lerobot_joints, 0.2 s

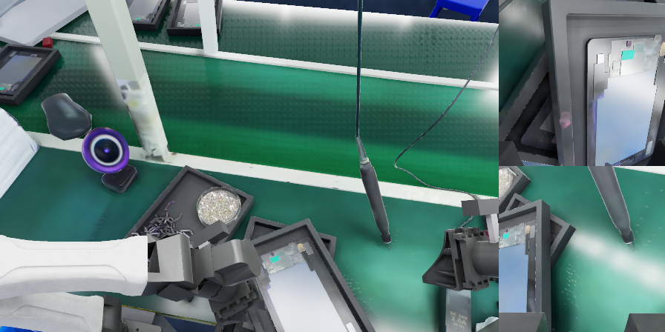R joints -38 81 65 -83 -38 -62, 184 -327 145, 28 57 -77, 44 -79 -42, 20. L joints -69 70 47 -41 -4 -100, 75 -5 107, 22 -38 -90, 47 -76 44, 43. Camera -79 -24 771, 59 11 -80, 18 -98 0
{"right_j1.pos": -37.7, "right_j2.pos": 80.9, "right_j3.pos": 64.6, "right_j4.pos": -82.5, "right_j5.pos": -38.2, "right_j6.pos": -62.3, "right_grip.pos": 27, "left_j1.pos": -68.9, "left_j2.pos": 70.3, "left_j3.pos": 46.7, "left_j4.pos": -40.7, "left_j5.pos": -3.9, "left_j6.pos": -99.8, "left_grip.pos": 58}

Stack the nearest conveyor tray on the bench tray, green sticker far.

{"right_j1.pos": -37.7, "right_j2.pos": 80.9, "right_j3.pos": 64.6, "right_j4.pos": -82.5, "right_j5.pos": -38.2, "right_j6.pos": -62.3, "right_grip.pos": 27, "left_j1.pos": -69.6, "left_j2.pos": 73.2, "left_j3.pos": 41.2, "left_j4.pos": -36.0, "left_j5.pos": -4.8, "left_j6.pos": -101.6, "left_grip.pos": 57}
